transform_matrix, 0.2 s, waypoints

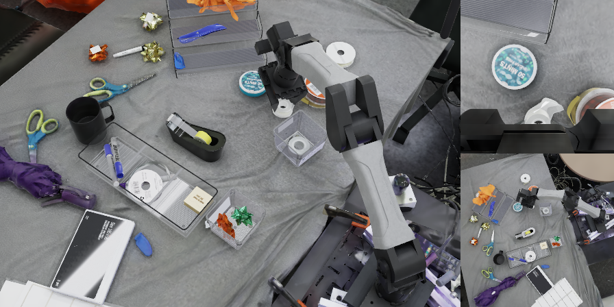R 452 -295 22, 26 -17 -95, -55 -84 1, 47. Camera 55 479 1151, 32 -43 -85, -80 -59 0
matrix: 0.798 -0.545 0.256 0.452 -0.517 -0.838 -0.174 -0.295 0.309 0.006 -0.951 0.022; gripper: 0.047

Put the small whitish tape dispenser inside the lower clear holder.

matrix: 0.799 -0.545 0.253 0.451 -0.517 -0.838 -0.172 -0.294 0.306 0.006 -0.952 0.034; gripper: 0.042
